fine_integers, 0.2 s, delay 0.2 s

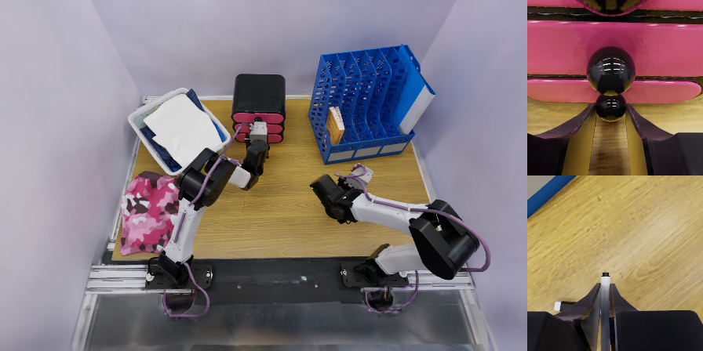R 260 -247 64, 68 -50 -54, -60 -80 -1, 9. L 500 56 38, 97 -6 -24, -5 -100 3, 30. Camera -170 42 962, 49 0 -87, -1 -100 0
25985,-24657,6351,23909,-7949,13188,869,49974,5567,3784,24273,-342,19036,2963

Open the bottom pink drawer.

26024,-24629,6368,23909,-7950,13188,124,50367,5559,3817,24352,-355,18935,1657
